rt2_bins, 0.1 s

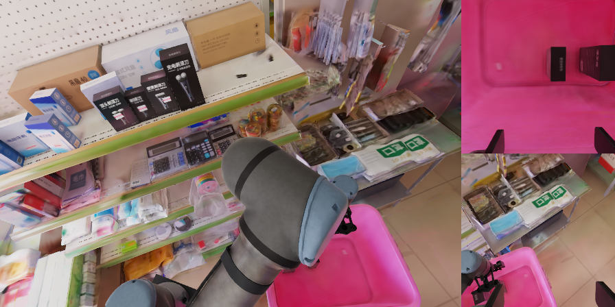R 378 -357 142, 49 -1 -87, 2 -100 2, 88. L 467 -124 -496, 0 0 -100, -41 91 0, 87. Camera 71 3 468, 53 31 -79, 31 -94 -16

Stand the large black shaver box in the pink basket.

0 128 128 128 128 128 128 0 131 129 131 128 128 129 0
